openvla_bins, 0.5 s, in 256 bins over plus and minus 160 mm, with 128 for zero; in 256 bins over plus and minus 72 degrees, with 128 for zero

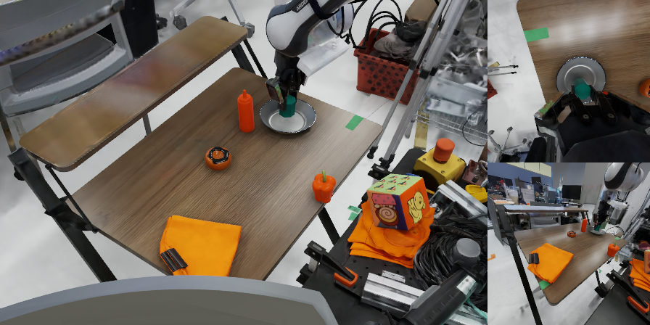R 104 -144 1318, -1 72 70, -68 51 -53, 38. Camera 865, 0 -72 -69

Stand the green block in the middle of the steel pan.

128 140 141 128 128 128 0
